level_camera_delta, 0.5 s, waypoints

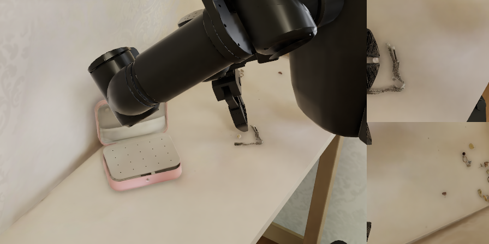R 354 872 1215, -37 84 40, 75 1 66, 92. L 142 944 1115, 34 94 -1, -3 0 -100, 6. Camera 964, 0 64 77, 100 0 0

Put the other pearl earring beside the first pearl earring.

L500504501500500500498
